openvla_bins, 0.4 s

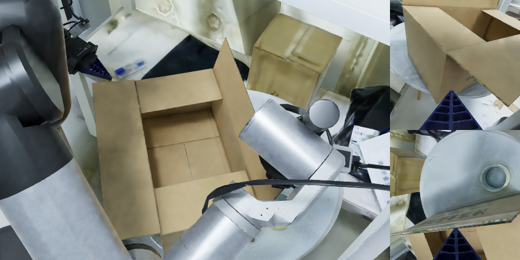R 170 49 764, 24 8 97, -15 99 -5, 0. L -240 -148 1090, 85 53 -1, -38 60 -71, 0. Camera 958, 0 -60 -80

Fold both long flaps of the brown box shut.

145 140 150 130 128 161 0 120 160 117 128 134 125 0
